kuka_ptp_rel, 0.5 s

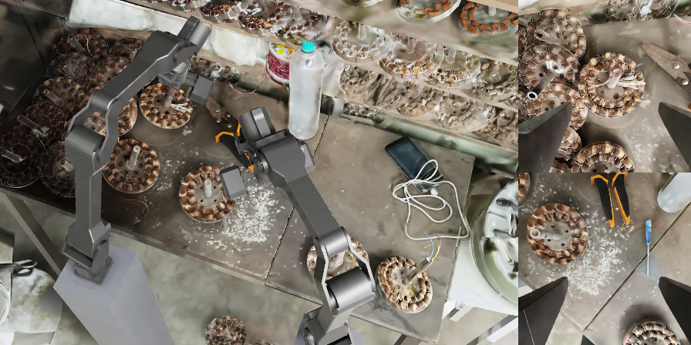R joints 45 86 82 -63 5 2, 252 -41 209, 34 22 -91, 66 -75 7, 84. L joints -11 110 102 -65 -22 -8, 432 260 175, 33 32 -89, 7 -95 -32, 84. Camera -371 -259 1313, 49 18 -86, 35 -94 0

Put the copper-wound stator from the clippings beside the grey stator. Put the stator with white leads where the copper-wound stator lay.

R: PTP_REL {A1 12.49, A2 13.24, A3 9.20, A4 1.47, A5 0.77, A6 0.15}
R: GRIP(86.0)
L: PTP_REL {A1 -0.04, A2 -0.19, A3 -0.41, A4 0.32, A5 0.14, A6 0.41}
L: GRIP(86.0)
